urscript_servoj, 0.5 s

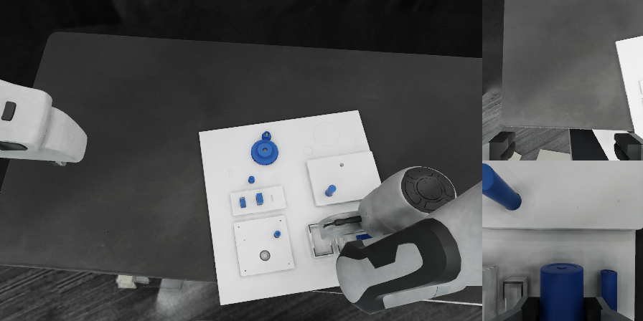R joints 9 13 -2 -170 -7 183 48, 299 -204 43, 1 0 -100, 19 -98 0, 32. L joints 6 -37 9 -156 7 121 57, 329 344 325, 1 1 -100, -3 -100 -1, 78. Camera 150 41 807, 35 1 -94, 3 -100 0
servoj([0.1612, 0.2278, -0.0419, -2.9683, -0.1165, 3.2006, 0.8326]) # right
rq_move(150) # right
servoj([0.1123, -0.6448, 0.1517, -2.7314, 0.1162, 2.1050, 1.0004]) # left
rq_move(0) # left

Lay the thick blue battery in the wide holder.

servoj([0.3167, 0.0975, 0.0062, -3.0038, -0.0692, 3.1017, 0.9895]) # right
rq_move(255) # right
